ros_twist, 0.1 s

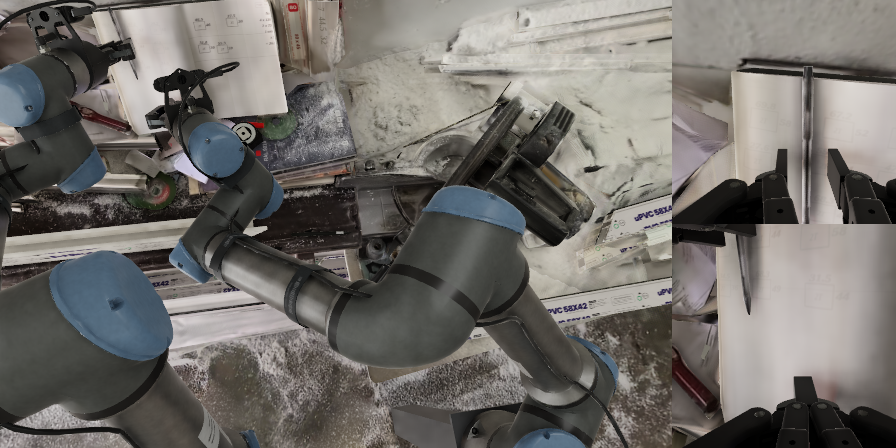R 734 243 140, 69 35 -63, 30 -93 -20, 0. L 824 317 210, 74 -26 -62, -10 -95 28, 29. Camera 178 51 1021, 29 -11 -95, -14 -99 7

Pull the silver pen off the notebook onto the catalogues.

right_twist: {linear: {x: 0.000, y: 0.000, z: 0.000}, angular: {x: 0.00, y: 0.00, z: 0.00}}
right_gripper: {position: 0.000}
left_twist: {linear: {x: -0.006, y: -0.001, z: 0.002}, angular: {x: 0.00, y: 0.00, z: 0.00}}
left_gripper: {position: 0.027}
